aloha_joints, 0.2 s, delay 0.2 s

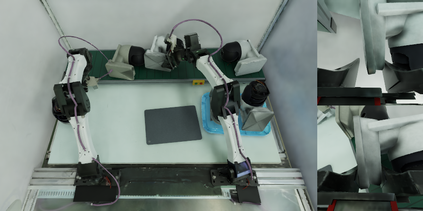R joints 18 143 134 -27 -46 -25, 562 -2 153, 31 86 -41, 93 -35 -3, 42. L joints 8 136 125 -86 -40 74, 408 503 136, -18 62 -76, -93 -35 -7, 59. Camera -175 8 951, 51 2 -86, 1 -100 -2
[0.142, 2.375, 2.185, -1.497, -0.704, 1.290, 0.69, 0.307, 2.502, 2.338, -0.466, -0.800, -0.443, 0.48]

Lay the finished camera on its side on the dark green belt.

[0.169, 2.399, 2.183, -1.517, -0.686, 1.282, 0.67, 0.319, 2.552, 2.298, -0.417, -0.785, -0.443, 0.00]
